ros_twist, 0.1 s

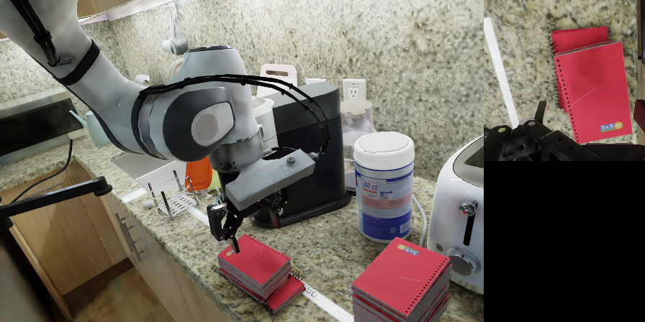R 551 69 110, 2 1 -100, -99 14 -2, 88. Camera 302 -333 498, 48 76 -43, 77 -60 -20

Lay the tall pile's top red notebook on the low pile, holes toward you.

twist: {linear: {x: 0.041, y: -0.112, z: 0.058}, angular: {x: 0.00, y: 0.01, z: -0.67}}
gripper: {position: 0.088}
